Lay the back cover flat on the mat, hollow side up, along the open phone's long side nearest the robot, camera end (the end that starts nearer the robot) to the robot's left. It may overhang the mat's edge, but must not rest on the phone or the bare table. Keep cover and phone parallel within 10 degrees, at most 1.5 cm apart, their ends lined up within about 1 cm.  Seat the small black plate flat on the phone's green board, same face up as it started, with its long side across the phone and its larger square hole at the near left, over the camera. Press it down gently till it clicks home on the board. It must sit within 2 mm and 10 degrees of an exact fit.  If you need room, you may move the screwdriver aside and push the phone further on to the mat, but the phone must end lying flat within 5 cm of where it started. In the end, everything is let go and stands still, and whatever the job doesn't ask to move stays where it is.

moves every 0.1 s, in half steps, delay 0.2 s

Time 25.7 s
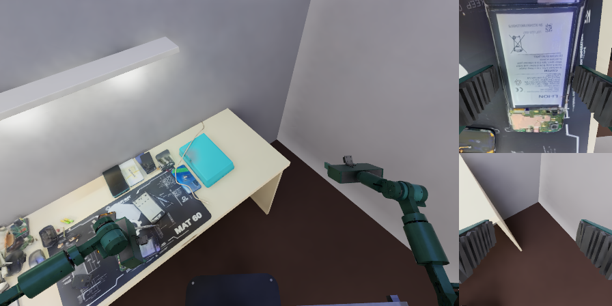C554 R613695378494568573600499508080e625643252 L416731296500600500548500412074e378639239 E500552

L493494526500532500500
L488500529500534500500
L490504529500534500500
L495508520500520500500
L498508508
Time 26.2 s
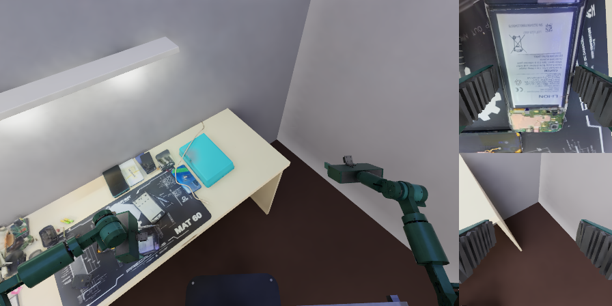C554 R613695378494568573600499508080e625643252 L415729301500600500528500404074e376638244 E500552

L500508502
L500506500
hold
hold
hold
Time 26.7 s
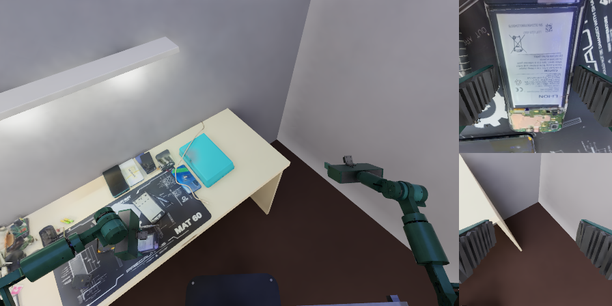C554 R613695378494568573600499508080e625643252 L414731302500600499523499403074e375638247 E500552

hold
L500500500500500500514
L500500500500500500506
L500490500
L500480500
L492476494
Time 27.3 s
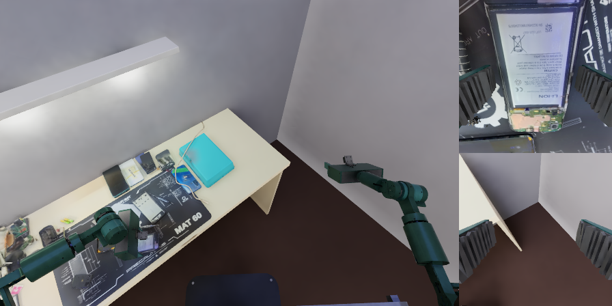C554 R613695378494568573600499508080e625643252 L414730303500600500522500403080e375638247 E500552

L485478489
L461480474500488500500
L444480461500476500500
L431484450500452502500
L427488450500434502500
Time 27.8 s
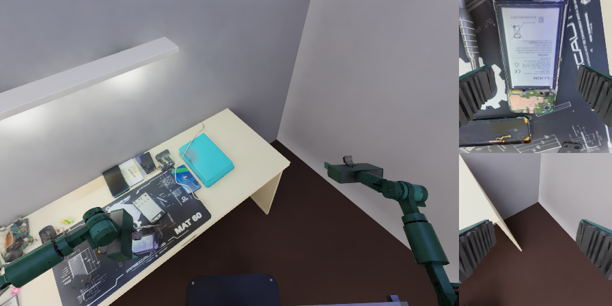C554 R613695378494568573600499508080e625643252 L410724299501600500528500404080e370636242 E500552

L427492446498430500500
L427492446498428500500
L429494448500428500500
L429496448500430500500
L429500446500430500500
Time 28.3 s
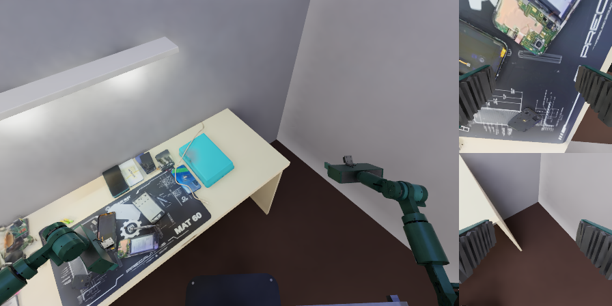C554 R613695378494568573600499508080e625643252 L390721286500600500578500438080e365633223 E500552

L429502446500428500500
L435508450498438500500
L440512456498448500500
L460518470500468500500
L475524479500488500500
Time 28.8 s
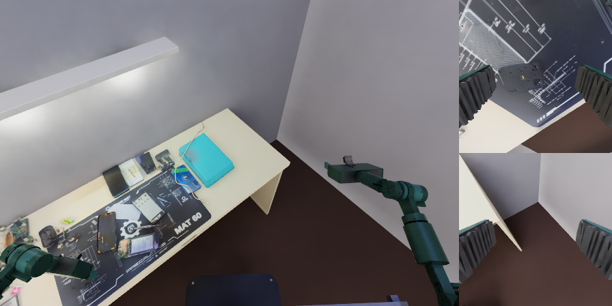C554 R613695378494568573600499508080e625643252 L372722274500600500600500495080e366630206 E500552

L489526489
L496522498
L502512500
hold
hold
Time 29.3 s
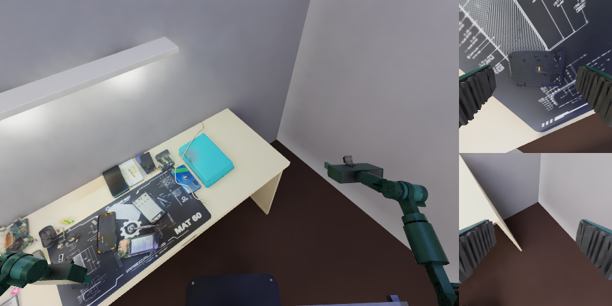C554 R613695378494568573600499508080e625643252 L367727270500600500600500505080e367629204 E500552

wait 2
L500504498
L500508498
L502510498
L502508496
L500504498
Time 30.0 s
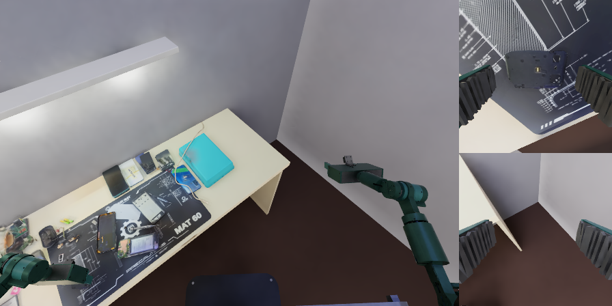C554 R613695378494568573600499508080e625643252 L367728269500600500600500505080e367629204 E500552

L500506500
L500510500
L500506500
L500504500
L500506500
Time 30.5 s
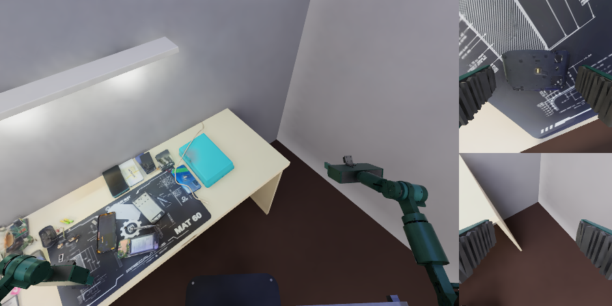C554 R613695378494568573600499508080e625643252 L367730269500600500600500506080e368629204 E500552

L500506500
L500504500
L500504502
hold
L500504500
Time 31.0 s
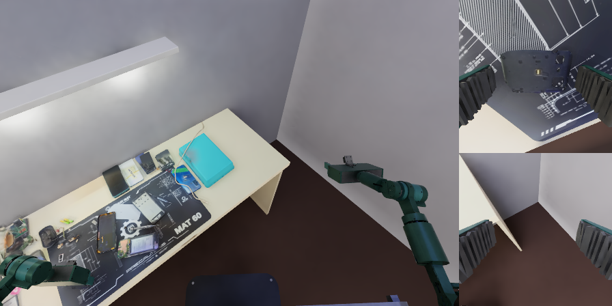C554 R613695378494568573600499508080e625643252 L367731269500600500600500506080e368630204 E500552

L500500500
L500500500
L500500498
L500498498
L500498500
L500500500500500500495
L500502500500500500495
L500502500500500500493
L500502500500500500493
L500502500500500500493
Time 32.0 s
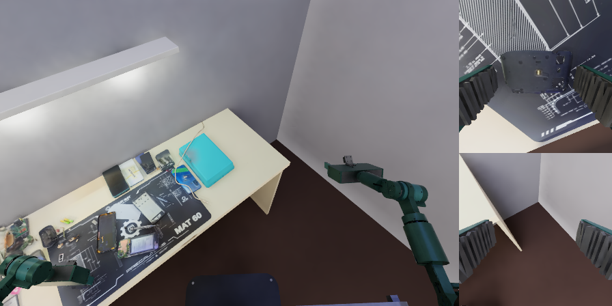C554 R613695378494568573600499508080e625643252 L367731269500600500600500505075e368630204 E500552

L500500500500500500493
L500500500500500500493
L500502500500500500493
L500502500500500500493
L500500500500500500493
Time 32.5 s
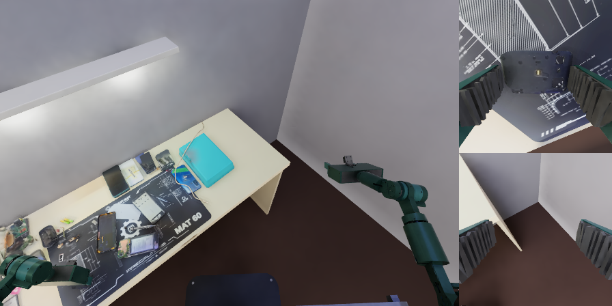C554 R613695378494568573600499508080e625643252 L367731269500600500600500505063e368630204 E500552

L500500500500500500493
L500500500500500500495
L504490502500500500507
L506480504
L517468517500512500500
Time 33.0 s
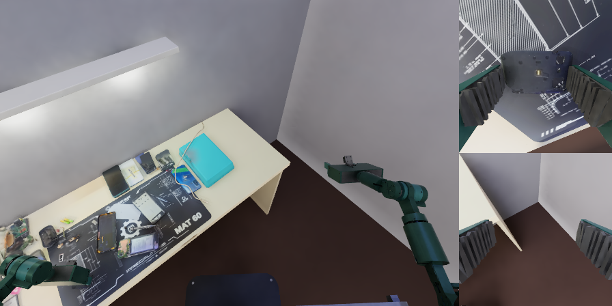C554 R613695378494568573600499508080e625643252 L367731269500600500600500505061e368630204 E500552

L530462530500524500500
L540466540500544500500
L543472545500562500500
L543478547500568500500
L543482547500568500500
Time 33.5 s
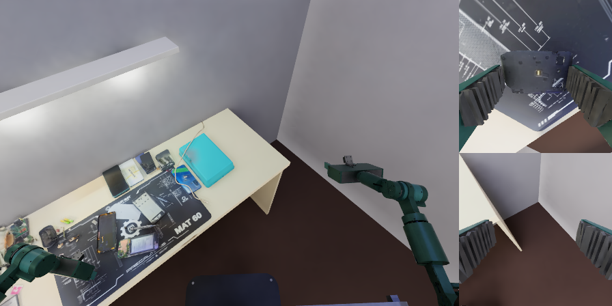C554 R613695378494568573600499508080e625643252 L375723276500600500598500480061e365630209 E500552

L545484549500568500500
L547488551500568500500
L547492551502568500500
L547496549502568500500
L545502547500562500500
